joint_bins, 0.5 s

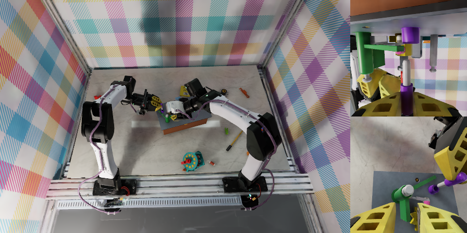R joints 36 100 78 -33 -35 -62, 300 28 167, 4 73 -68, 94 21 29, 21. L joints -9 115 86 -57 75 -93, 355 89 167, -13 -95 -27, 99 -14 0, 10. Camera -162 21 959, 49 -1 -87, -2 -100 -1

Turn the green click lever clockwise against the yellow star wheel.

127 123 100 167 129 108 50 128 128 128 127 129 128 0
